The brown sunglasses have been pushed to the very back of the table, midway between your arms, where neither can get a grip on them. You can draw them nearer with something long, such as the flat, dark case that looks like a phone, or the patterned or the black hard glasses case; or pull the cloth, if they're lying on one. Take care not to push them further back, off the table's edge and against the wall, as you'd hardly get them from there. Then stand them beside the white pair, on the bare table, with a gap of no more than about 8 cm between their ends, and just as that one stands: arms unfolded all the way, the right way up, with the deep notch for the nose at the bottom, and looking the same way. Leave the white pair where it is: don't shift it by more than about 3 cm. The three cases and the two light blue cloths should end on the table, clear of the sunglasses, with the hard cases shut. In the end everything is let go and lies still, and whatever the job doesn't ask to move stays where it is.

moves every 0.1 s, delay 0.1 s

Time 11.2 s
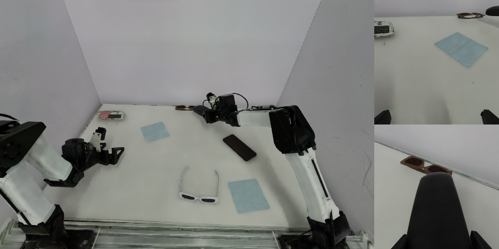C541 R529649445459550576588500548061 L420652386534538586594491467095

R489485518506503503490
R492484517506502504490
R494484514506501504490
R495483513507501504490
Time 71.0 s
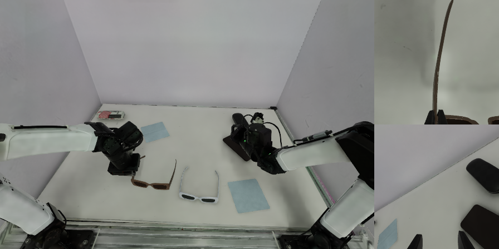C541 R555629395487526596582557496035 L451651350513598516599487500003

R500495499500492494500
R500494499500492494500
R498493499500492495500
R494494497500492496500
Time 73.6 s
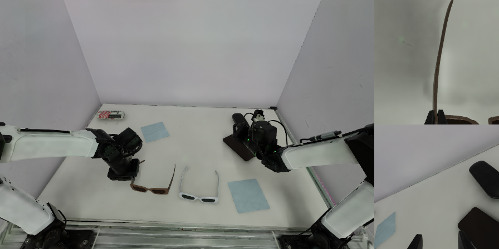C541 R555628395481528594586552502035 L449657348513598516599487500003

L504512504
L503510503
L504507504
L504505504
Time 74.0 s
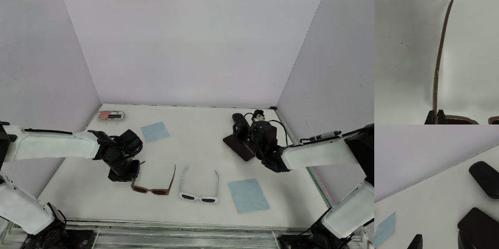C541 R556628395481527594586551502035 L450658348513598516599487500003

L503505504
L503505503
L503505502
L502503502
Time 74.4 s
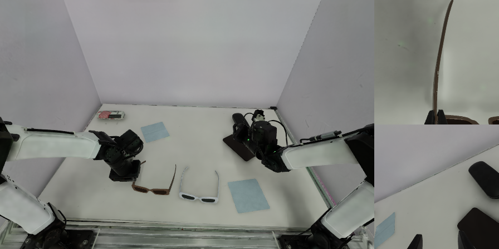C541 R556628395482527594586551502035 L450659349513598516599487499003

hold
hold
hold
hold
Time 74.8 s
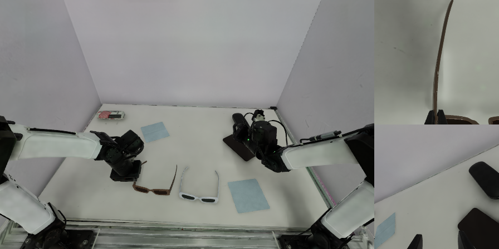C541 R556628395482527594586552502035 L451660349514598517599486498003

L499499499500500500514
L499499499500499500514
L499490499503499497512
L499481499506499495500
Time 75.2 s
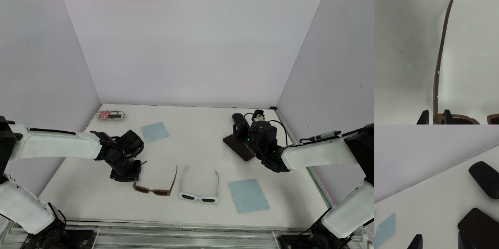C541 R556628395482527594586552502035 L451660349514598516599486498016

L499468500510499491500
L501457502514499488500
L500449501516499485509
L499447500517499485509
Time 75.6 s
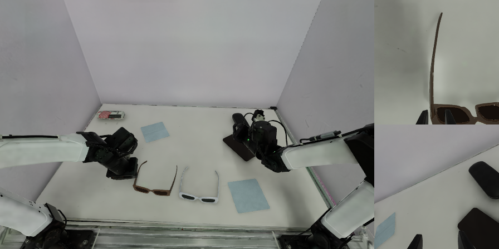C541 R556628395482527594586552502035 L451651349522594526597478496018

L498445499517499484540
L498444499517500484535
L498463498511499489522
L498481498505500495500
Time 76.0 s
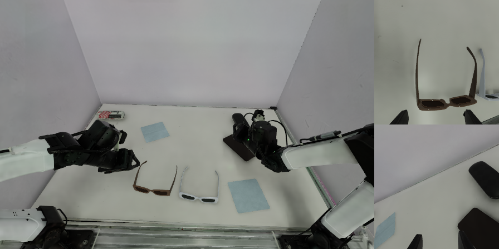C541 R556628395482527594586552502035 L451634349539581543592462489059

L497498499
L498503499
L498502499
L497501499
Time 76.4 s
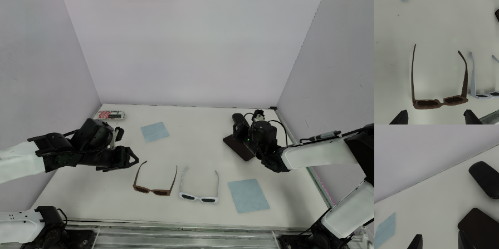C541 R556628395482527594586552502035 L451631349541579546591460488059

L498501500
L498501500
hold
hold
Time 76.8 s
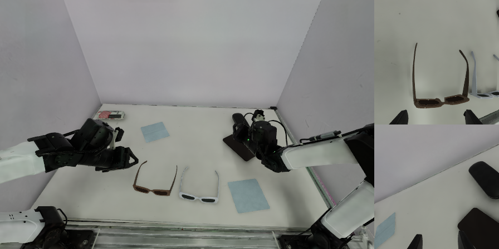C541 R556628395482527594586552502035 L451631349541580545591460489059

hold
hold
hold
hold
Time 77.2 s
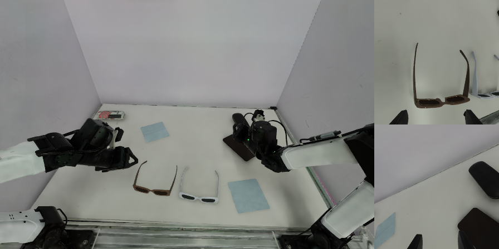C541 R556628395482527594586552502035 L451631349540580545591460489059

hold
hold
hold
hold
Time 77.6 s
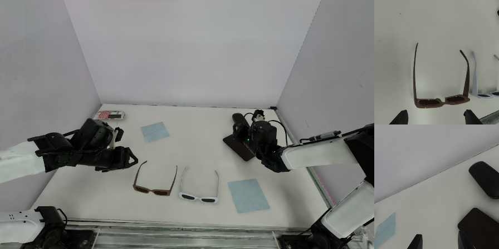C541 R556628395482527594586552502035 L451631349540580545591460489059

hold
hold
hold
hold
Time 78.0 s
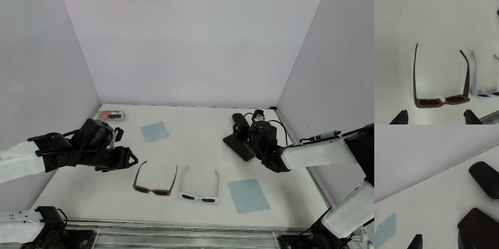C541 R556628395482527594586552502035 L451631349540580545591460489059

done
